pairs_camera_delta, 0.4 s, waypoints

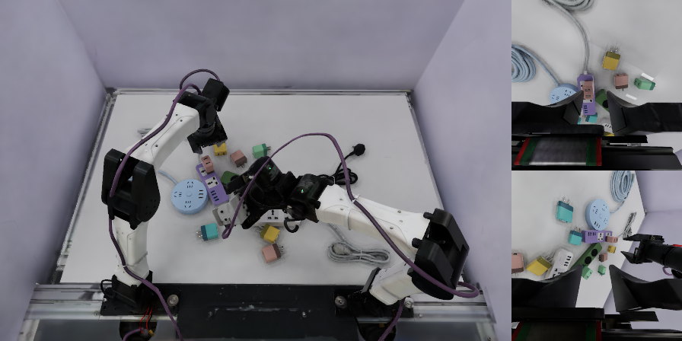R -36 56 854, -67 12 73, -40 -89 -22, 55. L -144 -75 1002, -16 13 98, 90 -38 20, 52. Camera 934, -1 -52 -85

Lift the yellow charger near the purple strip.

R: position x=+3 y=-6 z=-7 rotation rx=+13.9 ry=+6.1 rz=+1.7 grip=-1 | L: position x=+13 y=-28 z=+43 rotation rx=+3.0 ry=+3.0 rz=+9.5 grip=+1
